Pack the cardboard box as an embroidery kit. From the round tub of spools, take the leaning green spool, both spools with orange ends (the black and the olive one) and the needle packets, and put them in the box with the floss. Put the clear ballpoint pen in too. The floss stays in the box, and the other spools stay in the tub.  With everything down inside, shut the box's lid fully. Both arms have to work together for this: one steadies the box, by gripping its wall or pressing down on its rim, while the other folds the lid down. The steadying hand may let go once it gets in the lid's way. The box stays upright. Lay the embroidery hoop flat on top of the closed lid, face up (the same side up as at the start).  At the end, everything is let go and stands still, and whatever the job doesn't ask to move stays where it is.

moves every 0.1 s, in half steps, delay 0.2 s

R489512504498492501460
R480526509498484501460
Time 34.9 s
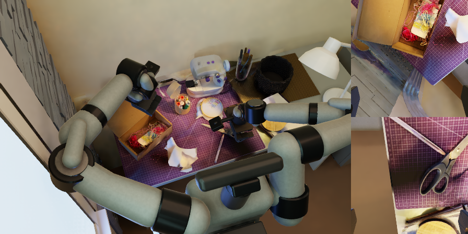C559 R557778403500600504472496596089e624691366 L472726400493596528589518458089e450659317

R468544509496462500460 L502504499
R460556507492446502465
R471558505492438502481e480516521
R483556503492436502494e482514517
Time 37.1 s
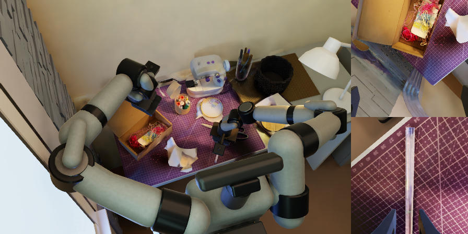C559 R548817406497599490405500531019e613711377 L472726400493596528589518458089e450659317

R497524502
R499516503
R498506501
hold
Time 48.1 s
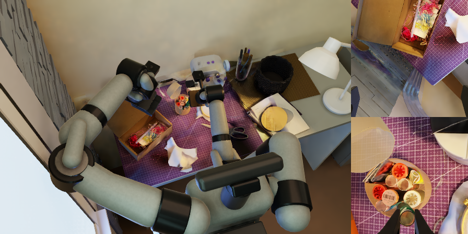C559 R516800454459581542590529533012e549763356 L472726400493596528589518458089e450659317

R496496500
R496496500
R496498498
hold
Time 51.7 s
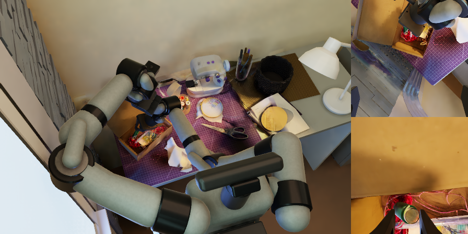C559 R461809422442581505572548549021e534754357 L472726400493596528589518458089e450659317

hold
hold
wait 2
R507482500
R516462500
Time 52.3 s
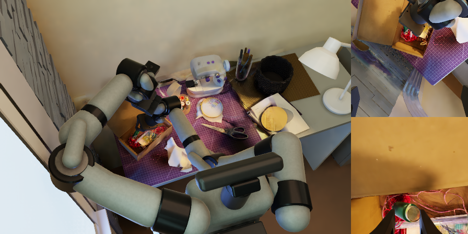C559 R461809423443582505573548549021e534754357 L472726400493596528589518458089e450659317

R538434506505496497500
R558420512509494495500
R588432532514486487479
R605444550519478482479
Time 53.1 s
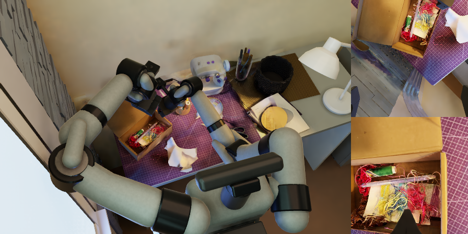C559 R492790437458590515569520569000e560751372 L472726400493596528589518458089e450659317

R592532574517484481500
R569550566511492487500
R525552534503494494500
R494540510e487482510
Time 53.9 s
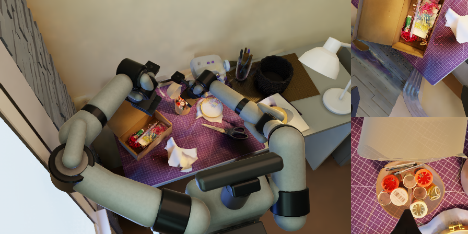C559 R511801454470592524560499580000e578736385 L472726400493596528589518458089e450659317

R493500495
R493500495
R494498497
R495500496
R498500497
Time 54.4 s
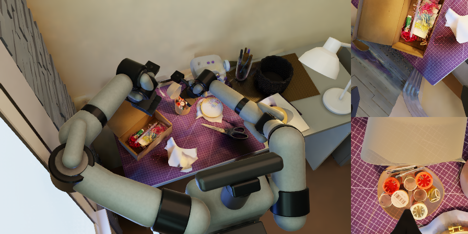C559 R510801454469592524560499580000e578736385 L472726400493596528589518458089e450659317

hold
hold
hold
R496506500
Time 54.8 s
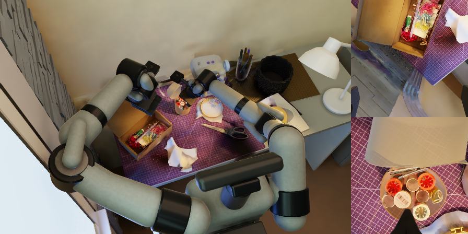C559 R509801454469592523560500580000e577736385 L472726400493596528589518458089e450659317

R492512502
R483522503
R480526505502498499500
R485524502
R492520502
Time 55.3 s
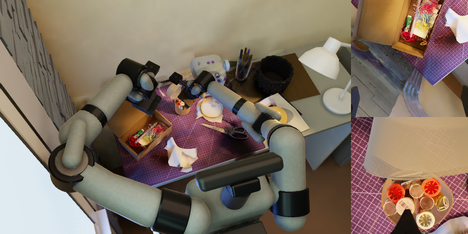C559 R507805454469592522560501580000e575736385 L472726400493596528589518458089e450659317

R499514503
R503512501
R503508501
R503506501
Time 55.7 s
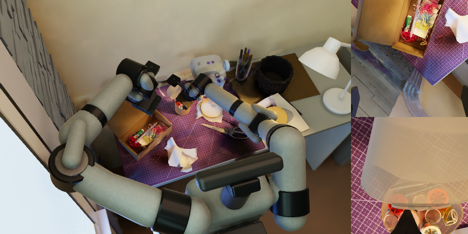C559 R506807454468592523559500581000e573736385 L472726400493596528589518458089e450659317

R502506499
R503506498
R503506498
R504506500
R503506498
R503506498
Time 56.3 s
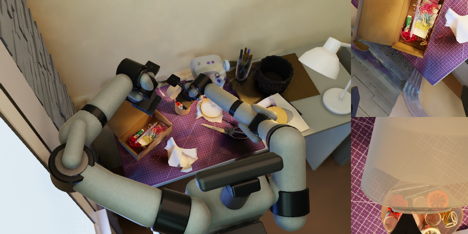C559 R506807455468592523559500581000e573736385 L472726400493596528589518458089e450659317

R503506498
R501504497
R509506495
R517506493
R523504491
R528504493
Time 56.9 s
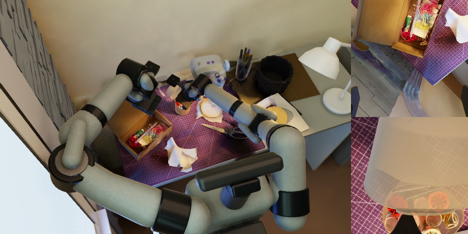C559 R506807454468592523559500581000e573737385 L472726400493596528589518458089e450659317

R524506493
R520506495
R517498497
R515492498
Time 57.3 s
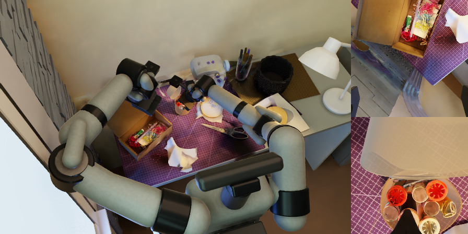C559 R508807453466591523558501581000e577738384 L472726400493596528589518458089e450659317

R508474498
R502456499
R488452491
R481458483
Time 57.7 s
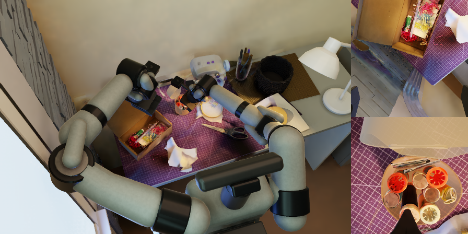C559 R510805450468592521558502581000e579738384 L472726400493596528589518458089e450659317

R483482491
R489508502
R497508506
R495494507
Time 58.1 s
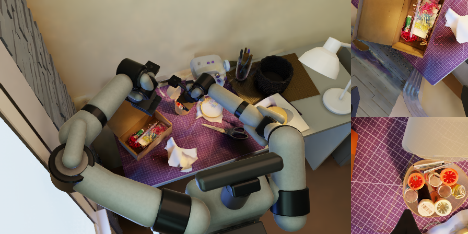C559 R508802448469593522559501581000e579739383 L472726400493596528589518458089e450659317

R494490506
R494490506
R495488507
R495488507
R496492505
R496492505
R500494504
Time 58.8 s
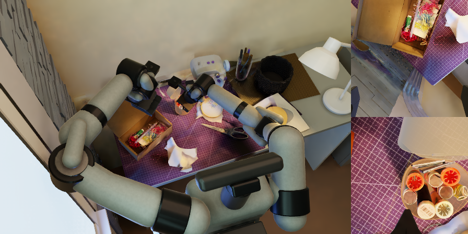C559 R507803448469593522559501581000e578739383 L472726400493596528589518458089e450659317

R502496503
hold
hold
hold
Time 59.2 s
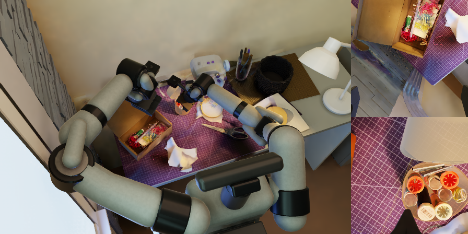C559 R507802449469592522559500581000e578739383 L472726400493596528589518458089e450659317

R498506504
R494512506
R491520508
R485528506
R487528501
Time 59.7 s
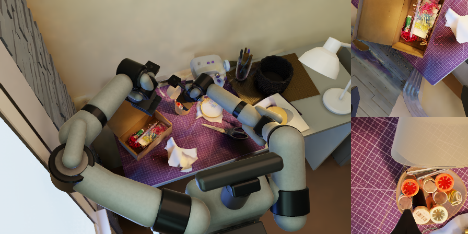C559 R507804451470592524560499580000e576738384 L472726400493596528589518458089e450659317

R491524496
R495516496
R496514493
R496508493
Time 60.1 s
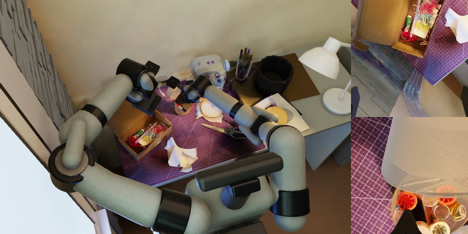C559 R506807452469592524560499580000e574738384 L472726400493596528589518458089e450659317

R496508493
R498506492
R498506492
R498506492
R498506492
R499506494
R499504494
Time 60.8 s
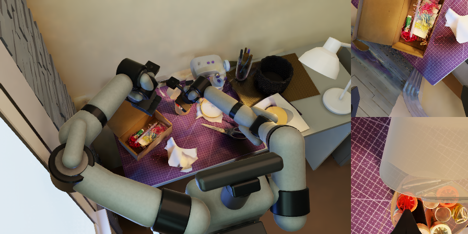C559 R505808452469592524560499580000e574738384 L472726400493596528589518458089e450659317

R500504496
R500504496
R500504496
R501504497
R501504497
R501504497
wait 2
R505504497
R511502496
R515502494
R523502496
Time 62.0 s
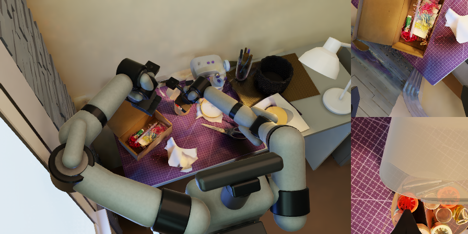C559 R505808451468592523558500581000e574739383 L472726400493596528589518458089e450659317

R521502497
R518504499
R514496501
R513488502
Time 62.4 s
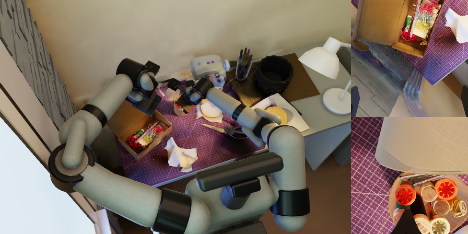C559 R506808450467592523558500581000e577740383 L472726400493596528589518458089e450659317

R508466507
R503446517
R488442546506502499500
R479448572507502500500
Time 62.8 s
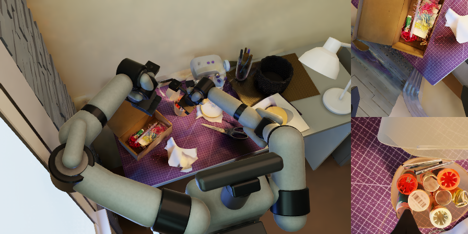C559 R508807448468593520558502581000e577739383 L472726400493596528589518458089e450659317

R477474555505500501538
R476488535505500501538
R485494518504500502529
R495490512503500501509
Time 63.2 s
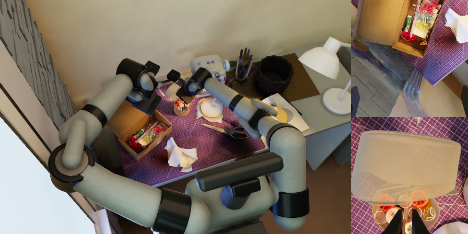C559 R505803457469593522559500581028e572732387 L472726400493596528589518458089e450659317

R495484512
R499484514
R499484514
R499484514
